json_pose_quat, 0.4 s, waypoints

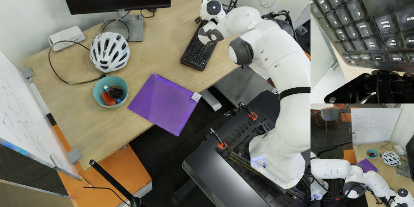R 768 -442 16, 47 -48 -74, 13 87 -47, 0. Camera 121 510 987, 34 -30 -89, -65 -76 1
{"arm": {"position": [0.768, -0.442, 0.016], "rotation": [0.254, 0.002, 0.933, -0.255], "gripper": 0.000}}

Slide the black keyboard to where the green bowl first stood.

{"arm": {"position": [0.726, -0.457, 0.020], "rotation": [0.211, 0.001, 0.944, -0.256]}}
